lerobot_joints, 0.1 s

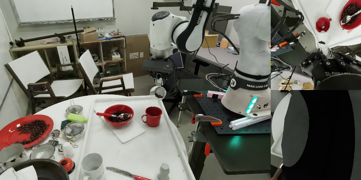R joints 15 8 -43 -160 -35 165 119, 315 -190 229, -10 -23 -97, 93 -38 0, 27. Camera 469 560 626, -3 -86 -51, -100 4 0
{"j1.pos": 14.8, "j2.pos": 8.0, "j3.pos": -42.8, "j4.pos": -159.8, "j5.pos": -35.2, "j6.pos": 164.6, "j7.pos": 119.4, "grip.pos": 31}

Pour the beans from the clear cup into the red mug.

{"j1.pos": 14.9, "j2.pos": 8.5, "j3.pos": -42.8, "j4.pos": -159.4, "j5.pos": -35.1, "j6.pos": 164.5, "j7.pos": 119.4, "grip.pos": 0}
